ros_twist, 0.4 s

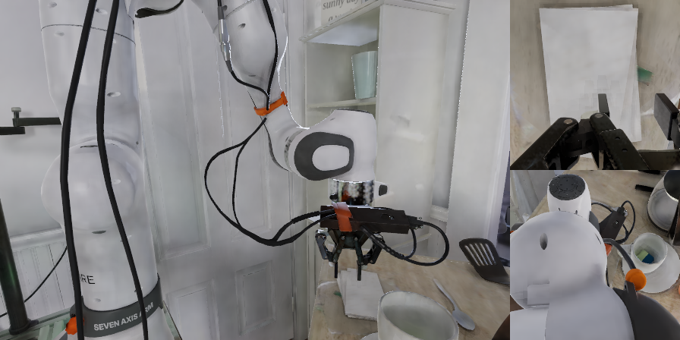R 416 -130 45, -1 0 -100, -68 73 0, 43. Camera -7 -447 390, 52 83 -21, 84 -54 -4

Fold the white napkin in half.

twist: {linear: {x: 0.013, y: -0.013, z: 0.182}, angular: {x: 0.00, y: -0.01, z: 0.00}}
gripper: {position: 0.087}
